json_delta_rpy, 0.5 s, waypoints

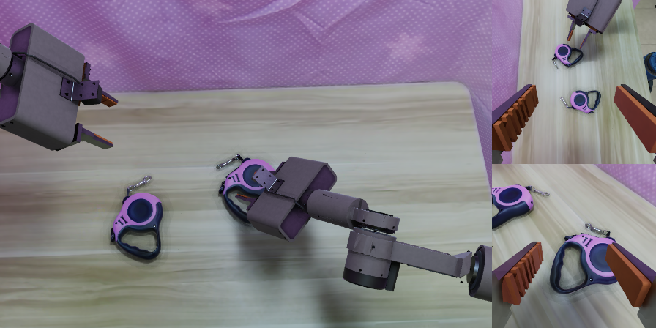R 470 -7 110, 44 59 -67, 81 -59 1, 50. L 476 202 348, 0 -56 -83, -100 1 0, 61. Camera 86 4 1069, 41 0 -91, 0 -100 0

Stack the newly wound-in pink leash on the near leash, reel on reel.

{"right": {"position": {"x": -13.1, "y": 15.4, "z": -39.4}, "rotation": {"roll": 3.6, "pitch": -2.6, "yaw": -2.5}, "grip": 0.56}, "left": {"position": {"x": 0.0, "y": 0.0, "z": 0.1}, "grip": 0.91}}
